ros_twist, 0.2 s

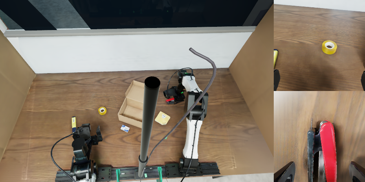R 458 -276 35, 0 16 -99, 98 18 2, 66. L 217 262 154, 93 3 -36, 5 -100 6, 93. Camera -119 28 1008, 56 -4 -83, -5 -100 1

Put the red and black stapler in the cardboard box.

right_twist: {linear: {x: 0.000, y: 0.003, z: -0.071}, angular: {x: 0.01, y: 0.07, z: 0.02}}
right_gripper: {position: 0.065}
left_twist: {linear: {x: 0.000, y: 0.000, z: 0.000}, angular: {x: 0.00, y: 0.00, z: 0.00}}
left_gripper: {position: 0.093}
